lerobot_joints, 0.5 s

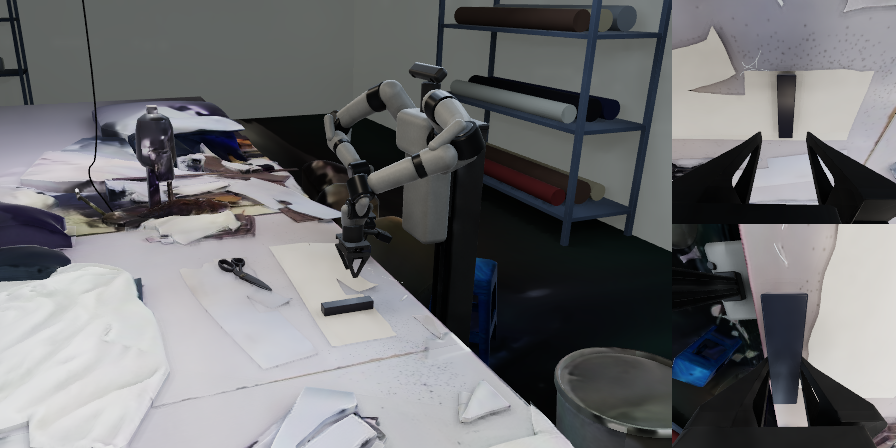R joints -50 47 -95 -134 39 76 6, 183 -88 62, -1 -1 -100, 100 -5 -1, 34. L joints -58 70 -68 -106 -57 -55 -43, 346 262 125, 1 -1 -100, 2 100 -1, 55. Camera 917 1699 822, -32 -88 -34, -94 34 0
{"right_j1.pos": -50.0, "right_j2.pos": 47.0, "right_j3.pos": -94.7, "right_j4.pos": -134.2, "right_j5.pos": 38.9, "right_j6.pos": 75.7, "right_j7.pos": 5.6, "right_grip.pos": 38, "left_j1.pos": -57.6, "left_j2.pos": 70.5, "left_j3.pos": -68.1, "left_j4.pos": -105.9, "left_j5.pos": -56.8, "left_j6.pos": -54.8, "left_j7.pos": -42.8, "left_grip.pos": 61}

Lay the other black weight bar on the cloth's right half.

{"right_j1.pos": -50.4, "right_j2.pos": 47.3, "right_j3.pos": -94.7, "right_j4.pos": -135.1, "right_j5.pos": 38.8, "right_j6.pos": 75.7, "right_j7.pos": 5.7, "right_grip.pos": 0, "left_j1.pos": -57.6, "left_j2.pos": 70.5, "left_j3.pos": -68.1, "left_j4.pos": -105.9, "left_j5.pos": -56.8, "left_j6.pos": -54.8, "left_j7.pos": -42.8, "left_grip.pos": 62}
